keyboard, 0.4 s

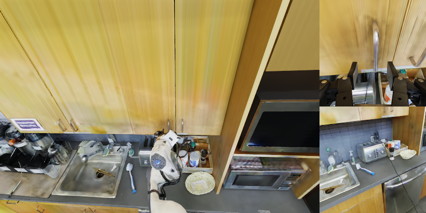R -2 718 667, 14 42 90, 99 1 -16, 47. Camera 1286, -4 61 79, 100 7 0

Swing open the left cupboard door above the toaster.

> d2 f5 w12
